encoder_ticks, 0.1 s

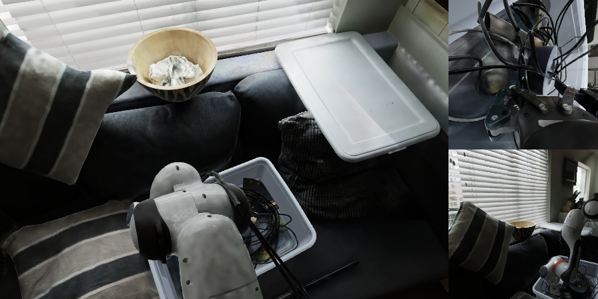R joints -2 78 13 -90 -68 116 -80, 455 -48 59, -24 -70 -67, -50 -50 71, 87. Camera 137 4 1179, 51 -16 -85, -31 -95 0
2025,2938,2194,1030,1277,3368,1138,87

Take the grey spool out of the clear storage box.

2015,2938,2174,1018,1248,3396,1141,87
